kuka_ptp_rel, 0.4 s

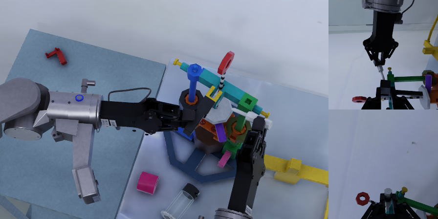R joints 33 35 -74 -129 49 -58 -75, 438 -84 277, 99 1 13, 12 -31 -94, 13. L joints -64 61 81 -102 24 -36 14, 425 29 264, 22 -98 -1, -1 1 -100, 18. Camera 104 -29 1031, 39 12 -91, 29 -96 0

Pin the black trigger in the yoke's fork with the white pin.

R: PTP_REL {A1 -6.89, A2 -8.99, A3 7.14, A4 4.10, A5 8.52, A6 -6.52, A7 6.90}
R: GRIP(0.0)
L: GRIP(0.0)
